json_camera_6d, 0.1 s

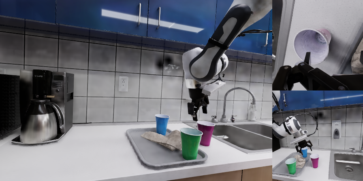R 334 138 685, 24 95 22, -79 32 -52, 88. Camera 311, 5 -100 -4
{"arm": {"position": [0.334, 0.138, 0.685], "rotation": [0.560, 0.045, -0.827, -0.792, 0.322, -0.519], "gripper": 0.088}}

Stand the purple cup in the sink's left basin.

{"arm": {"position": [0.337, 0.135, 0.691], "rotation": [0.574, 0.061, -0.817, -0.780, 0.345, -0.522], "gripper": 0.088}}
